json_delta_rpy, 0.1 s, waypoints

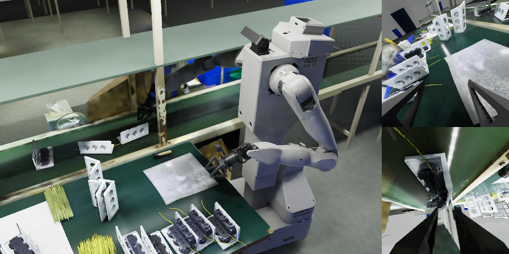R 651 -341 117, 61 29 -74, -28 95 14, 33. L 445 242 126, 93 -1 -37, -14 -94 -31, 90. Camera 977 1434 1281, -28 -78 -56, -94 34 0

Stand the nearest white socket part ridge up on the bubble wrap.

{"right": {"position": {"x": 17.7, "y": 14.5, "z": -17.0}, "rotation": {"roll": 0.5, "pitch": -0.4, "yaw": -0.4}}, "left": {"position": {"x": -1.0, "y": -0.3, "z": -2.0}, "grip": 0.99}}
